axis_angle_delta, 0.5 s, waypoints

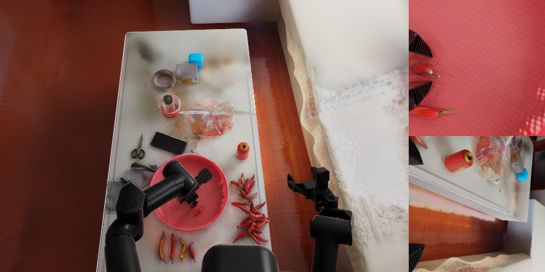R 480 -328 213, 79 23 -57, 27 -96 -1, 94. L 416 129 20, 0 0 -100, -77 -64 0, 32. Camera 68 58 1440, 43 -1 -90, -3 -100 -1

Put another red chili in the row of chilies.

left position: -0.1 0.1 -0.1; rotation: -0.04 0.01 -1.00 0.4; gripper: 0.2
